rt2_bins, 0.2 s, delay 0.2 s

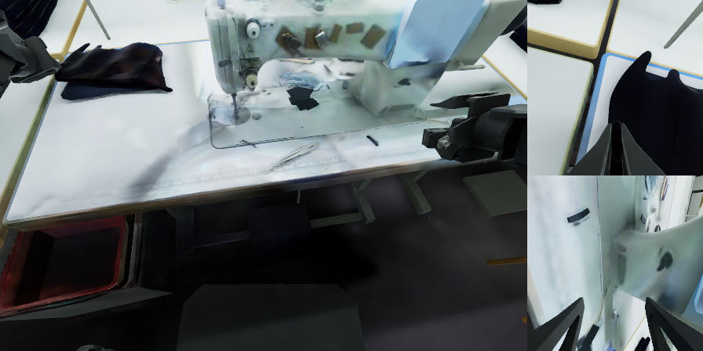R 535 -304 83, 76 20 -62, 61 11 79, 59. L 756 555 44, 74 11 -66, 32 -92 21, 9. Base. Camera 220 27 420, 50 0 -87, 0 -100 0

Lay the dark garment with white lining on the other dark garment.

0 128 128 128 128 128 128 104 128 128 127 128 129 128 255 128 128 128
